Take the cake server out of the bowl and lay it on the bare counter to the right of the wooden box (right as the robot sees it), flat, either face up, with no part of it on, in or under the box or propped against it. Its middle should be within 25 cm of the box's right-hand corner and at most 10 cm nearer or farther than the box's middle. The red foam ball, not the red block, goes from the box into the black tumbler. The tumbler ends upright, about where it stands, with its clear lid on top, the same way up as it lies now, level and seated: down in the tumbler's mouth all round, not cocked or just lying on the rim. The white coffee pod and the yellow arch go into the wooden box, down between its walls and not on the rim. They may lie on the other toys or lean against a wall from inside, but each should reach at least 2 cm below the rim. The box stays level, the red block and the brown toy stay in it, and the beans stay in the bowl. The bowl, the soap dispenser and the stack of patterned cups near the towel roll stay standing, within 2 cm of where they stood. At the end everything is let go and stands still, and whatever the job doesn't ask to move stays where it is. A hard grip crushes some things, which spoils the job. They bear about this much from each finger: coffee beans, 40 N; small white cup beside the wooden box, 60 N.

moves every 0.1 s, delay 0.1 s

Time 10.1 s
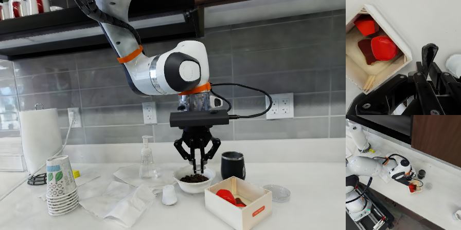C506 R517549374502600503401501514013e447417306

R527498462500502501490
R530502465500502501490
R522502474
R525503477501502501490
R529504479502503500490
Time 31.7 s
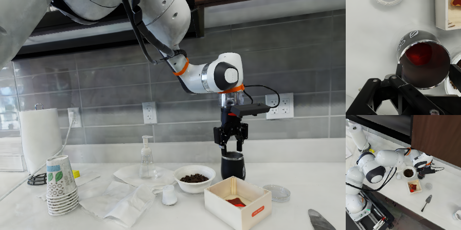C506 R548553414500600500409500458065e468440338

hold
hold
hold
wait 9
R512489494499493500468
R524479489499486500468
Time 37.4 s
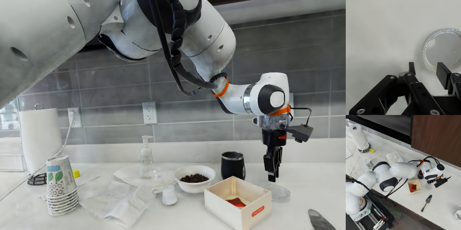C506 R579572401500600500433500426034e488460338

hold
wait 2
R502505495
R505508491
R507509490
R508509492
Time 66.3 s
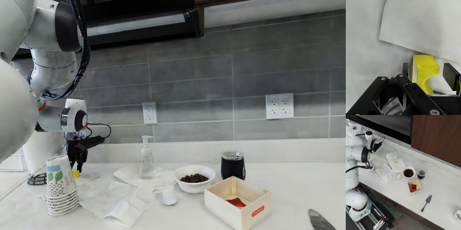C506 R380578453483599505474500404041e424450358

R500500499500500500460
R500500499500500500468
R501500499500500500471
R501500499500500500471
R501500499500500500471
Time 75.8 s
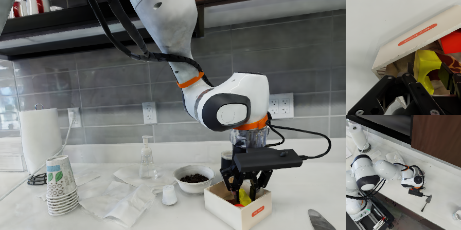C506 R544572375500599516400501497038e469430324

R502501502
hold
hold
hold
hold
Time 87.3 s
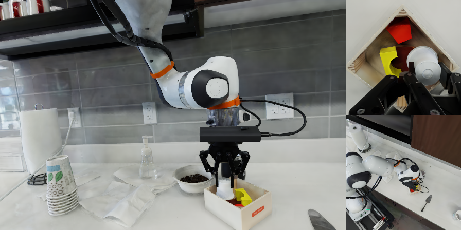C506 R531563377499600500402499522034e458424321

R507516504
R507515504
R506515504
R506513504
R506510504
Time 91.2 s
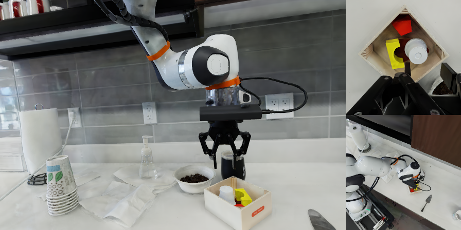C506 R529541374500600502402500520044e451418309

R481471483
R489490490497502500500
R495502493496502500500
R498505496496502500500
R500504498496502500500
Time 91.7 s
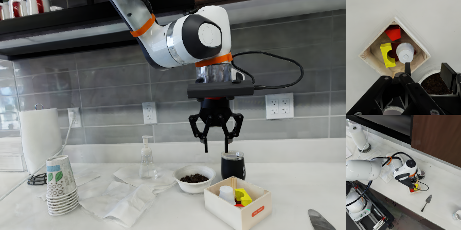C506 R524536371500600503402499521044e445415300

R502502499497501500500
R503501500
R504500500
R504499501
R503499502
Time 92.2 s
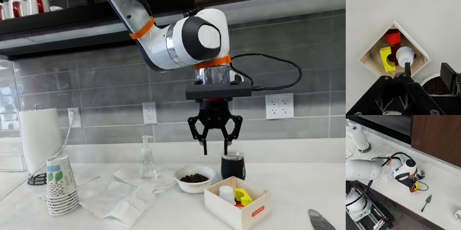C506 R524536370500600500402500522044e446415300

R502499502
hold
hold
hold
hold
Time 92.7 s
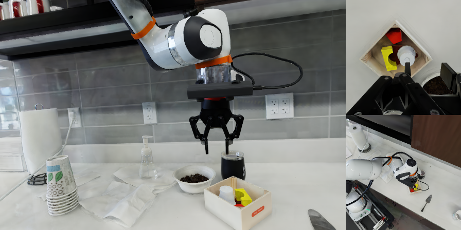C506 R525536371500600500402500522044e446415301

hold
hold
hold
hold
hold
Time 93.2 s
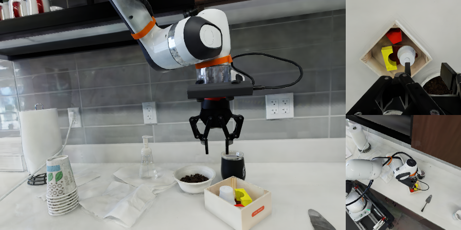C506 R525536371500600500402500522044e446415301

hold
hold
hold
hold
hold
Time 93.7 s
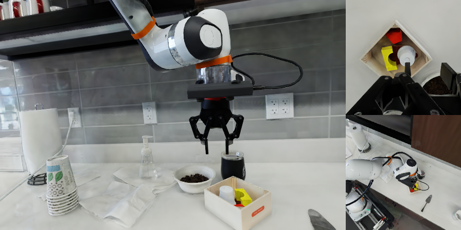C506 R525536371500600500402500522044e446415301

done
